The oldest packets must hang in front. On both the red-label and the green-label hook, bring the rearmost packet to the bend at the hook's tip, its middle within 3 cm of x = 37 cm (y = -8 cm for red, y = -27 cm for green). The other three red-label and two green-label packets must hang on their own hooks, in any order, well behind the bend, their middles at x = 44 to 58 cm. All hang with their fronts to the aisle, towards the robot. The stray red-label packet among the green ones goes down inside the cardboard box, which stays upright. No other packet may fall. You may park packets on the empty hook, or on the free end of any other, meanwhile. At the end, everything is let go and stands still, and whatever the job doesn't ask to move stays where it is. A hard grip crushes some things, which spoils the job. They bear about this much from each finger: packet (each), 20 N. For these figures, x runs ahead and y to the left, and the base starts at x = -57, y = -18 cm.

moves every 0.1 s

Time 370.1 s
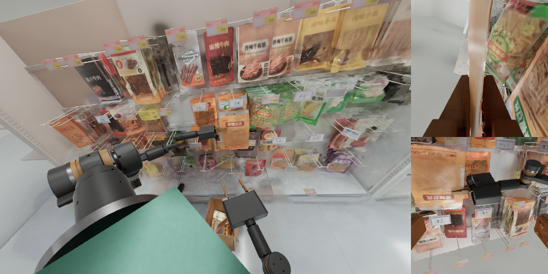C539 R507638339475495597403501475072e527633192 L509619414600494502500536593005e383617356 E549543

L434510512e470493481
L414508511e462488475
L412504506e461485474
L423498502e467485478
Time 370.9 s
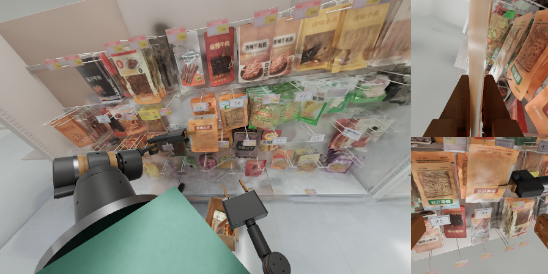C539 R507638339475495597403501475072e527633192 L467620417600495503499537593005e365611345 E549543

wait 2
L501484505501501499500
L501468510501502499500
L501476507
L501490502
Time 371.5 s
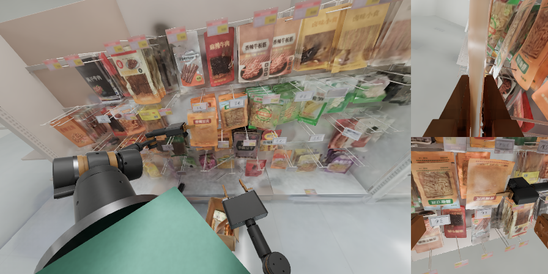C539 R507638339475495597403501475072e527633192 L467610420600494501502536593005e365607348 E549543

L501493501
L501493501
L501491504
L500489507
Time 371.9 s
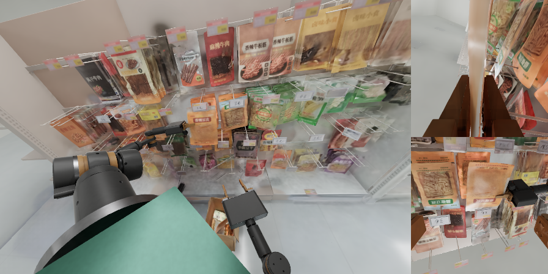C539 R507638339475495597403501475072e527633192 L467607420600494501502537593005e365606349 E549543

L501491508
L501493509
L501496508
L501499506
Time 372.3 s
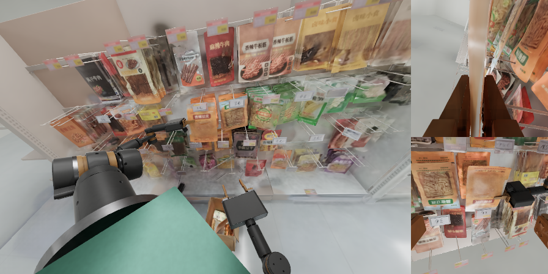C539 R507638339475495597403501475072e527633192 L467605424600494501501536593005e366605352 E549543

L501500504
L500502502
L500504500
L500504500
